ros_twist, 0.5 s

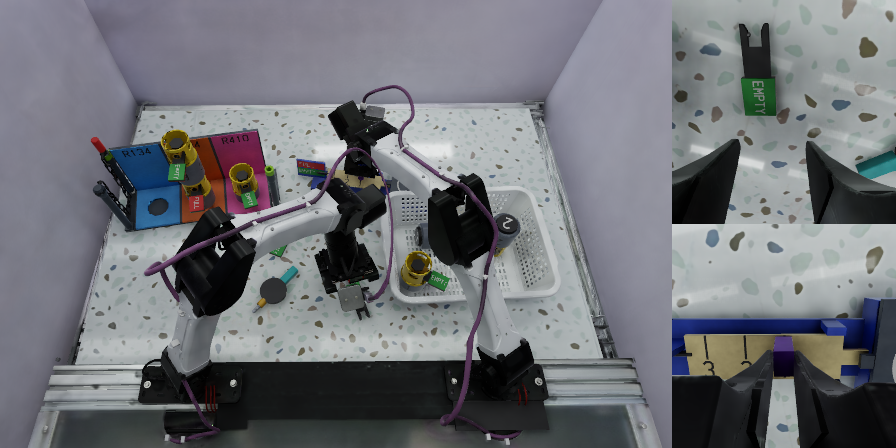R 490 -52 61, 56 -11 -82, -20 -98 0, 14. L 211 -7 67, -34 -15 -93, -28 96 -5, 55. Camera -165 19 967, 49 -1 -87, -1 -100 0

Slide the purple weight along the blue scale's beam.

right_twist: {linear: {x: 0.000, y: 0.000, z: 0.000}, angular: {x: 0.00, y: 0.00, z: 0.00}}
right_gripper: {position: 0.008}
left_twist: {linear: {x: -0.001, y: -0.031, z: -0.013}, angular: {x: 0.00, y: 0.01, z: 0.01}}
left_gripper: {position: 0.056}
